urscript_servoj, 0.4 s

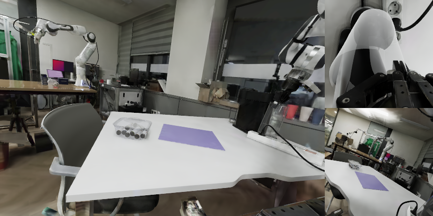R joints -40 44 -10 -71 28 111 -68, 566 -484 224, 22 24 -95, -17 96 20, 6. Camera -13 387 287, 94 -28 -20, -26 -96 12
servoj([-0.6942, 0.7721, -0.1702, -1.2449, 0.4847, 1.9373, -1.1817])
rq_move(238)

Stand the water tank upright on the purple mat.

servoj([-0.6949, 0.7608, -0.1712, -1.2547, 0.4837, 1.9336, -1.1822])
rq_move(255)
